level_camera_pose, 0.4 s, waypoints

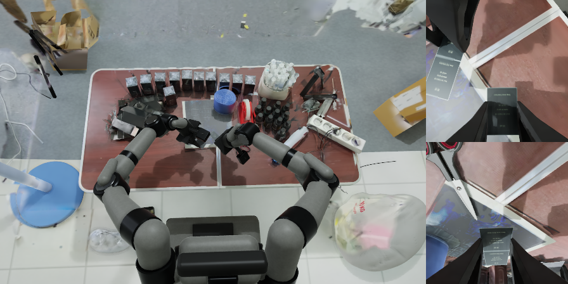R 57 1197 428, -28 93 26, -71 -2 -70, 27. L -35 1190 421, 50 82 -28, -51 2 -86, 27. Camera 1272, 2 94 34, 100 -2 0
R514799357472593526429498430027 L491797355550582472449502414027

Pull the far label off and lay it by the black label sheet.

R513802372480594528413496451016 L492802344554580473456500410016
